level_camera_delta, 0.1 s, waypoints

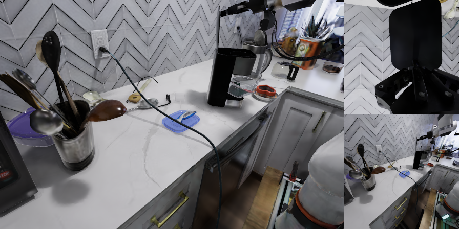R 213 68 894, -77 38 52, -56 0 -83, 1. Camera 469, 3 53 84, 100 -6 0

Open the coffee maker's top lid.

R498499504500503501499
